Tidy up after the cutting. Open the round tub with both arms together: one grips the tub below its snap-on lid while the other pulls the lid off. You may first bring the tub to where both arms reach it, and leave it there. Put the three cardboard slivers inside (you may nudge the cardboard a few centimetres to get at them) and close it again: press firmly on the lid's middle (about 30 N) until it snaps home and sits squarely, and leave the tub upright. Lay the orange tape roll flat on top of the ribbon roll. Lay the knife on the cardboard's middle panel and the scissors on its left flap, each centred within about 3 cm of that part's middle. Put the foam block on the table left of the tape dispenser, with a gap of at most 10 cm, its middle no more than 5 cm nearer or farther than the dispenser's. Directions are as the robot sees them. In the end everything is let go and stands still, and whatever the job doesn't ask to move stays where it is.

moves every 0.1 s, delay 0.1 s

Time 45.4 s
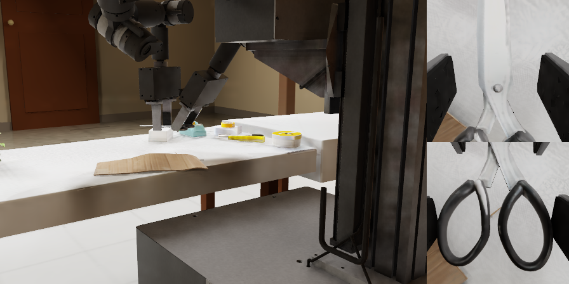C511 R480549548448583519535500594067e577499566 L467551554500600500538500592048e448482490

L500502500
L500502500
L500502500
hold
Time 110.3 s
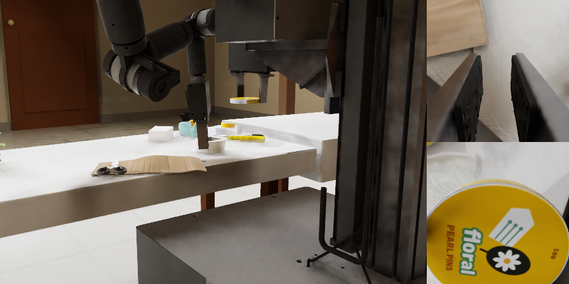C511 R530534571500600501564501423085e585494579 L497560531507600500504500600015e457507477

L500502499e505504497
L500502499
L500501498500499500500
L500501498
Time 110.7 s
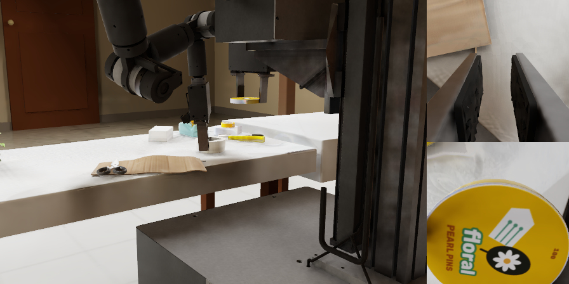C511 R530534571500600501564501423085e585494579 L497561530507600500503500600015e458508476

L500502498
L500502498
hold
hold
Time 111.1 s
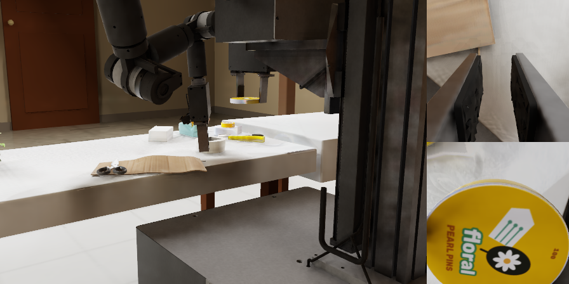C511 R530534571500600501564501423085e585494579 L497561529508600500503500600015e458509476

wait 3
L501502499499499500500
L502503498
L502503497500499500500
L503502497
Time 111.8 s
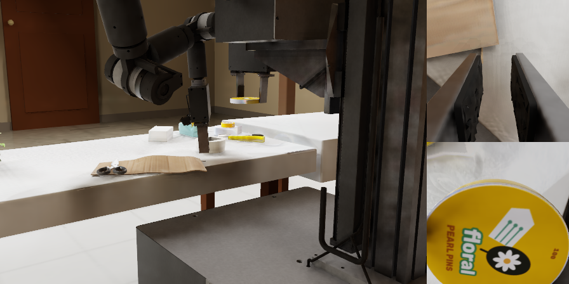C511 R530534571500600501564501423085e585494579 L497562529507600499502500600015e458509475

L503502498500499500500
L502502498
L502502498
L501502498500499500500
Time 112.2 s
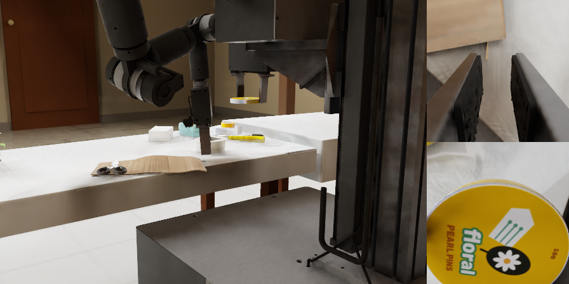C511 R530534571500600501564501423085e585494579 L499563528507600500501500600015e459510475

L501501499
L501501499e506504497
L501502498e506505496
L502502498500499500500
